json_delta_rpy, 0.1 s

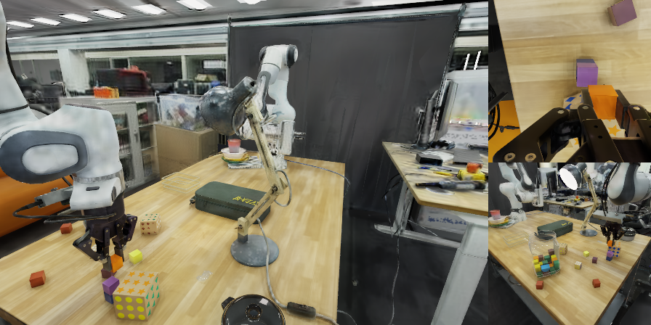R 411 -10 105, -1 0 -100, 100 4 -1, 25. Camera 155 -488 490, 83 46 -30, 49 -87 2

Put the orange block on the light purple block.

{"arm": {"position": {"x": -2.3, "y": 0.7, "z": -2.2}, "grip": 0.00}}
